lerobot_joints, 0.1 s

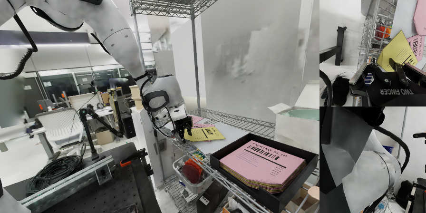R joints 32 44 -9 -117 39 174 60, 595 199 22, 25 8 -96, 92 30 27, 56. Camera 308 -266 342, 32 92 -23, 92 -36 -16
{"j1.pos": 32.3, "j2.pos": 43.8, "j3.pos": -8.6, "j4.pos": -117.2, "j5.pos": 39.3, "j6.pos": 174.1, "j7.pos": 59.9, "grip.pos": 63}

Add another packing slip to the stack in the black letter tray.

{"j1.pos": 32.5, "j2.pos": 43.3, "j3.pos": -8.8, "j4.pos": -117.7, "j5.pos": 39.2, "j6.pos": 173.8, "j7.pos": 59.9, "grip.pos": 63}
